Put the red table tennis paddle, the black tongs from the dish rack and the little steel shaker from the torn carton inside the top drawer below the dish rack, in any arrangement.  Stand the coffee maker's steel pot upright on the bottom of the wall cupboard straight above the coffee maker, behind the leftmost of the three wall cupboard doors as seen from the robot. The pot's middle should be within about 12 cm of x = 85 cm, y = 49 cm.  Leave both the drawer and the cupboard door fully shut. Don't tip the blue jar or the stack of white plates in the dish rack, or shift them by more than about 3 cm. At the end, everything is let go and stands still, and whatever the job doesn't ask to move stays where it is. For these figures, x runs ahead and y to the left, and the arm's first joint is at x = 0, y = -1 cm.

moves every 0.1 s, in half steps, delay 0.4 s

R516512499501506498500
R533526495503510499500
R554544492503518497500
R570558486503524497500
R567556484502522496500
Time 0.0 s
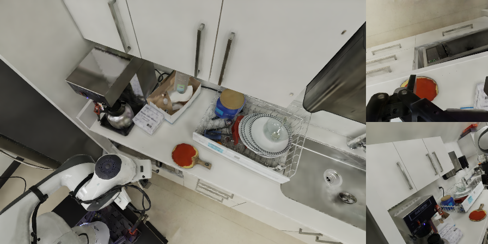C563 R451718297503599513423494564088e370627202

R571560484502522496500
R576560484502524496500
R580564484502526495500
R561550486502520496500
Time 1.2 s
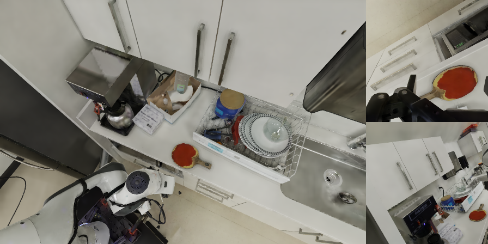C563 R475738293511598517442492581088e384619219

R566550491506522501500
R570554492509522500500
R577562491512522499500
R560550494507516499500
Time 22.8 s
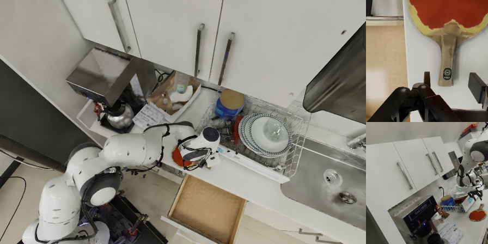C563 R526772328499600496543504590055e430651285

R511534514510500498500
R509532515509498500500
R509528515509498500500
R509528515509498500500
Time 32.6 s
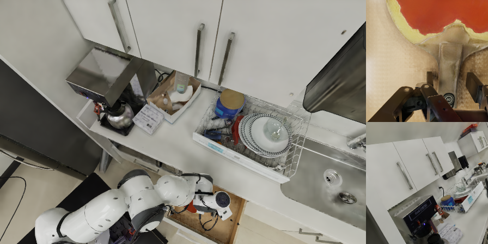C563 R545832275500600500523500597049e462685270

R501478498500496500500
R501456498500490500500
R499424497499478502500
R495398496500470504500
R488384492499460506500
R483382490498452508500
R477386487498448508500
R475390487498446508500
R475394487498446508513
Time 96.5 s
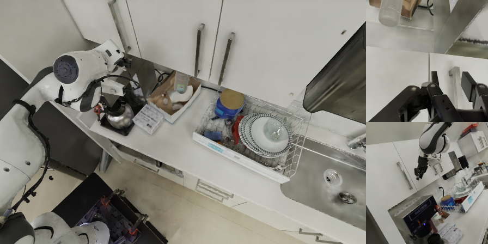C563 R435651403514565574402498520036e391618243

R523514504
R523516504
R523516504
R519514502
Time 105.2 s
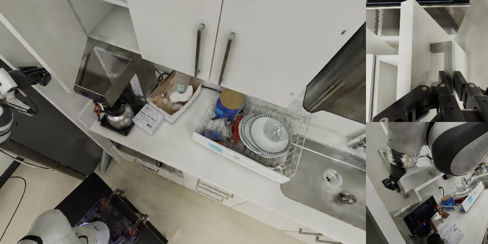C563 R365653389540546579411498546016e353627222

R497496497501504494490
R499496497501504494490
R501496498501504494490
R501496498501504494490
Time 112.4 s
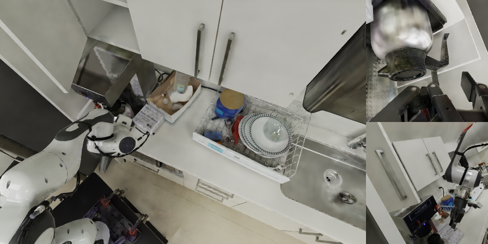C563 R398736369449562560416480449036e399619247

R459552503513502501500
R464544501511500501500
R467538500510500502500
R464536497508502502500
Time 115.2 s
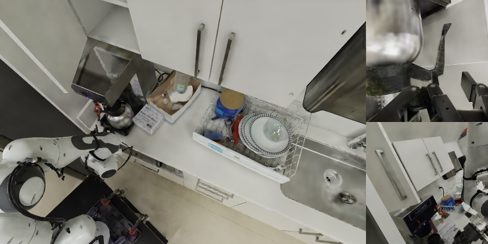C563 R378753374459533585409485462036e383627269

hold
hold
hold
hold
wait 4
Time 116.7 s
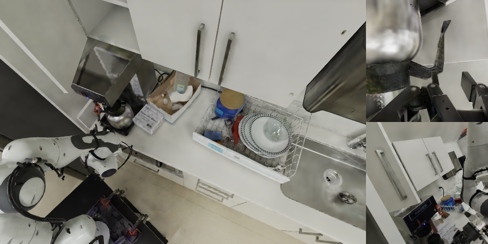C563 R378752376459532585409485462036e383627269

R473550560496504498500e437552552
R478544549
R481542542
R488538536
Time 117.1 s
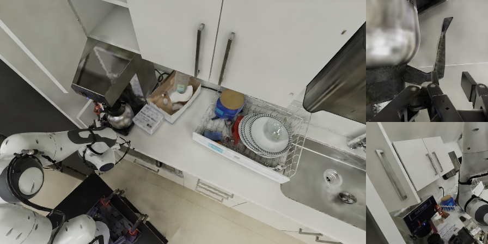C563 R373754384459531586409485462036e378630274

R491534533
R491532529
R489532528
R487532525
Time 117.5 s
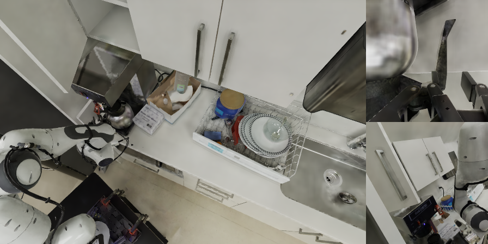C563 R369757390459531586409484462036e372635279

R486532522
R485532519e468528518
R486532516e468526516
R488530512
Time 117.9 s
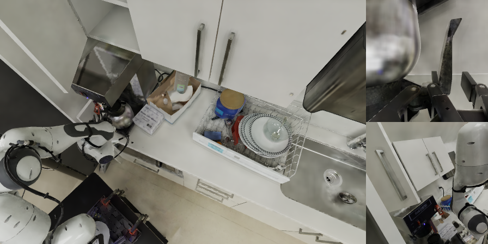C563 R369758394459531586409485462036e371637281

R493528510
R498526508
R501524507497504497500
R498522505
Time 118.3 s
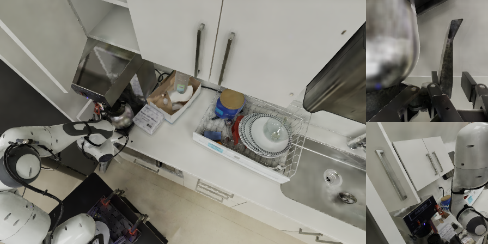C563 R368759395459531586409484462036e369638282

R497516503
R497508501500502500464
R502502501500502500464
R502498501500500500467
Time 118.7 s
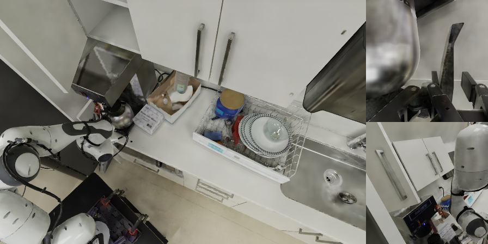C563 R368760396460532586408485463036e368639283

R503494499500500500477
R498494499500500500482
R498494499500500500482
R498494499500500500482
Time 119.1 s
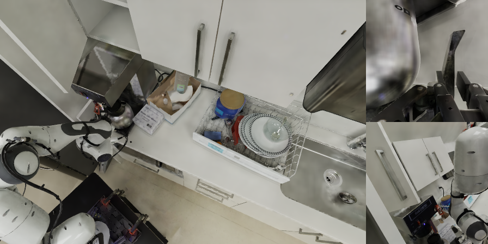C563 R367763397461533586408485464021e366641284

R498494499
R498494499
R498494499
R498494499
R499494497
R499494497
R499494497
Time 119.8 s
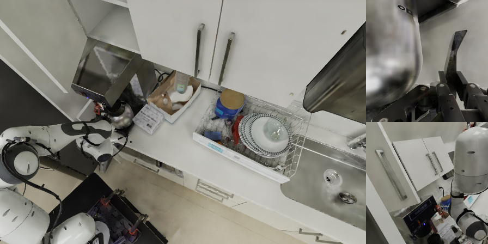C563 R367763397462533586408485465018e366641284

R499494497
R499494497
R499494497
R499494497
R499494497
R496486494502498501490
R495478491
R492462479505494502490
R488448468505492502490
R485450442508486502490
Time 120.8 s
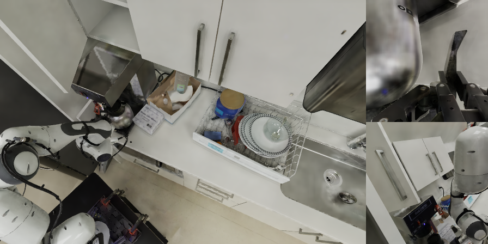C563 R367763397462533586408485465018e366641284

R483454422508482502490
R483462411510480502490
R486464406513478501490
R488462406515478500490
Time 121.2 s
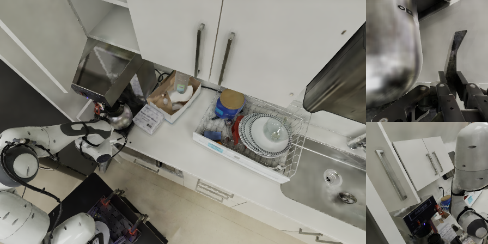C563 R366761394459534585409484463018e368638281

R491460410517478501490
R503456411517476501490e536468459
R518454413517476501490e542470460
R529452417517476501490
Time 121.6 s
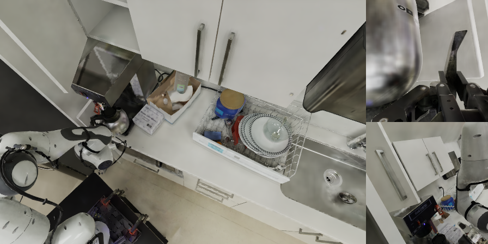C563 R363760380451534580413481454018e372633276

R524452447517484501490
R539446458517484501490
R552442464517484501490
R568440461518480504490
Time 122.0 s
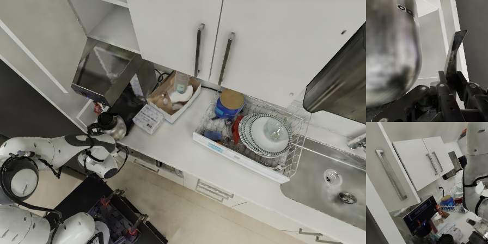C563 R363759364440533573420481443018e376629272

R565442477518488504490
R572442478518488504490
R573442476518486504490
R580440470518484504490
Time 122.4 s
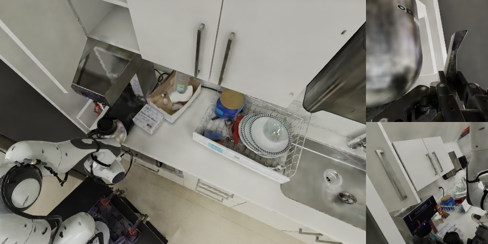C563 R367757354433533566426481435018e382627269

R569444483516488503490
R588426485516488503490
R604406484516484503490
R616376496515488505490
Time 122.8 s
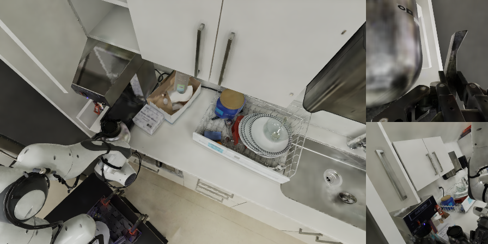C563 R375754348428532562431481430018e388625267

R596388511515496507490
R594372521515502507490
R585358530513504506490
R587338540509508504490
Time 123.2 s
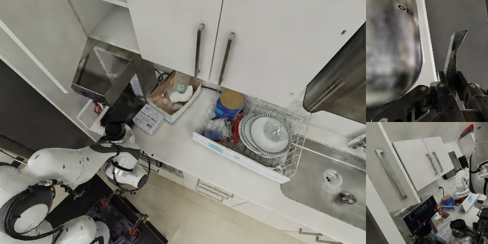C563 R387749339422531554439482423018e395624263

R569358541513508506490
R570338543515512507490e569510334
R569330542515514507490
R552364535509510504490
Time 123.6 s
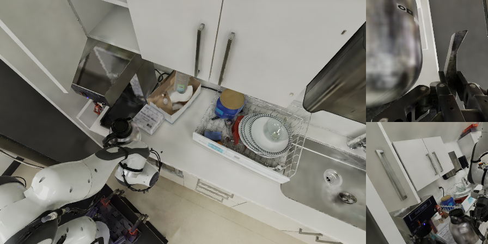C563 R399737339421531553440482422018e404621249

R551352537510510502490
R549342538507510503490
R545324540505512502490
R537356534506510501490
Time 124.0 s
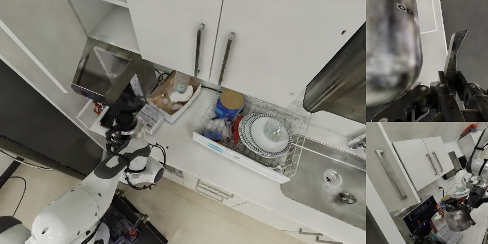C563 R408721343423529557437483424018e414621228

R533348533506510501490
R527342532506512501490
R524328535504512502490
R517360530504510500490
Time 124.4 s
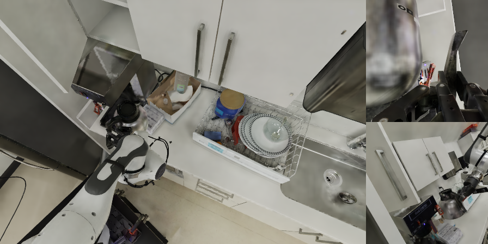C563 R413703347426528561433483427018e415623215

R513354530504510500490
R512348532502510501490
R512332536500512500490
R512316541501512498490
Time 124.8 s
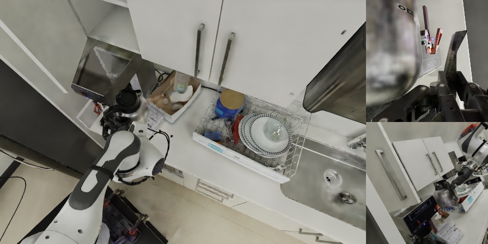C563 R415687351429527565430484431018e414625207

R509358533501510498490
R502362543501510498490
R497364556500514500490
R478370587498518499490
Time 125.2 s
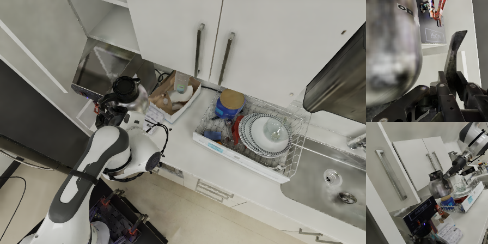C563 R417666354433526570426484435018e412627202

R458376615499520497490
R444410626499520497490
R439444633500516500490
R440470631499514502490
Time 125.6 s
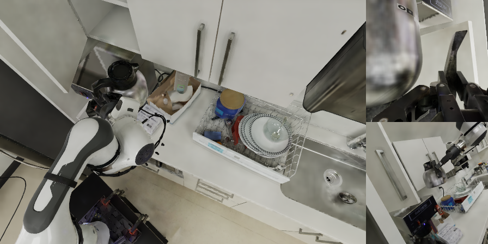C563 R417649357437525573423484439018e410627200

R455482609499510502490
R457482608499512502490
R455476609500514500490
R449472615502514501490
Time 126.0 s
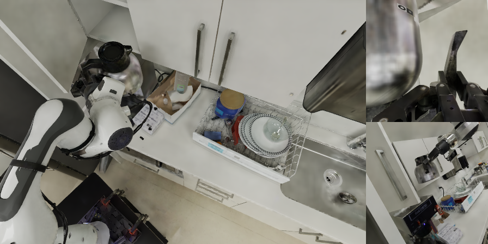C563 R410636370446526580416486448018e407624206

R452472599502510501490
R450476605502510501490
R451480607502512501490
R450480609502512501490
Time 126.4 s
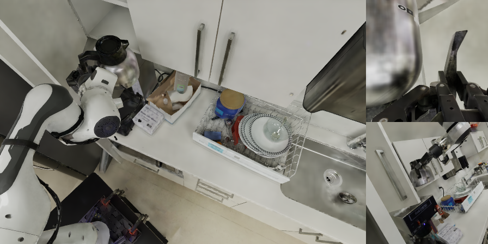C563 R405637381451526583413485454018e406621214

R453482597503508499490
R456486592503508499490
R463486586503508499490
R466486579503506499490
